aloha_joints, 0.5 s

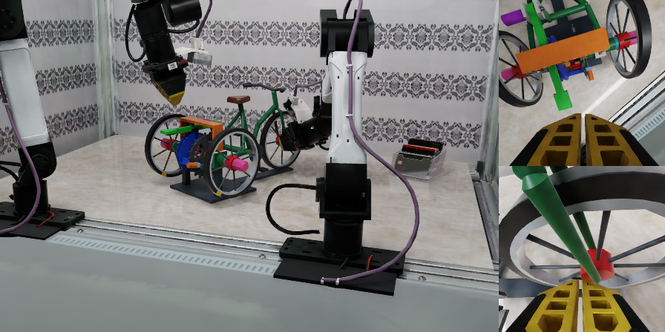R joints 13 117 69 8 -42 -27, 464 -89 77, 41 77 -49, 87 -49 -3, 0. L joints -51 82 86 -77 -1 -4, 192 82 221, 20 -19 -96, -71 -71 0, 0. Camera -865 -412 398, 92 29 -27, 30 -95 1
[-0.884, 1.435, 1.492, -1.341, -0.020, -0.073, 0.00, 0.226, 2.049, 1.200, 0.148, -0.729, -0.464, 0.00]

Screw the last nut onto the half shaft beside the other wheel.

[-0.884, 1.435, 1.492, -1.342, -0.020, -0.074, 0.00, 0.264, 2.130, 1.386, 0.068, -0.787, -0.522, 0.00]
